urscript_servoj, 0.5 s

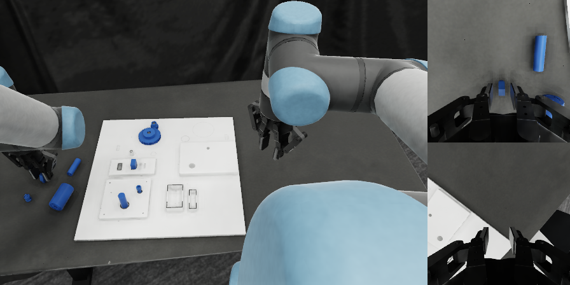R joints -193 -110 133 -113 -90 43, 340 -191 178, 0 0 -100, -83 -56 -1, 30. L joints -185 -75 127 -142 -90 16, 462 348 32, 0 0 -100, -35 -94 0, 26. Camera -130 2 726, 67 -10 -74, -15 -99 0
servoj([-3.3707, -1.9164, 2.3171, -1.9744, -1.5671, 0.7516]) # right
rq_move(164) # right
servoj([-3.2226, -1.3020, 2.2105, -2.4730, -1.5725, 0.2796]) # left
rq_move(177) # left

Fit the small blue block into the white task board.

servoj([-3.2229, -1.3030, 2.2145, -2.4783, -1.5721, 0.2794]) # left
rq_move(254) # left
